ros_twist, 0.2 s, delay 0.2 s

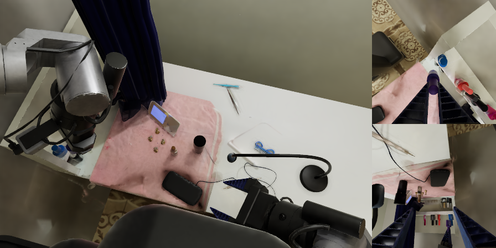R 229 -78 119, 21 69 -69, -96 28 0, 74. L 257 313 211, -27 39 -88, 62 77 16, 17. Camera 140 -6 818, 36 9 -93, 23 -97 0

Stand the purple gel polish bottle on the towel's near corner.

right_twist: {linear: {x: 0.000, y: 0.000, z: 0.000}, angular: {x: 0.00, y: 0.00, z: 0.00}}
right_gripper: {position: 0.075}
left_twist: {linear: {x: 0.022, y: -0.067, z: -0.310}, angular: {x: -0.16, y: -0.20, z: 0.11}}
left_gripper: {position: 0.001}
